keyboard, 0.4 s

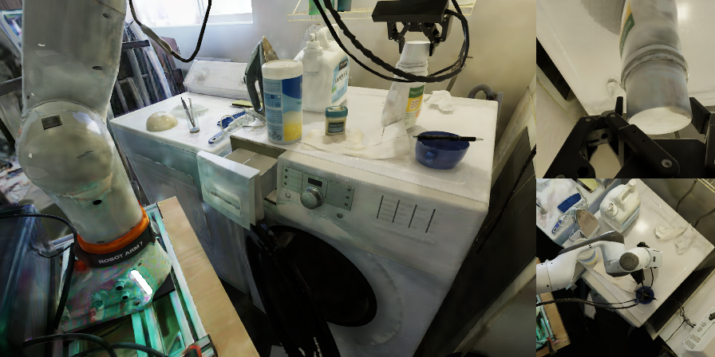R 383 143 756, 33 88 33, -70 -1 71, 68. Camera 354, -4 57 82, 100 8 0

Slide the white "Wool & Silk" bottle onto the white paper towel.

> a44 f2 w36 q4 x41
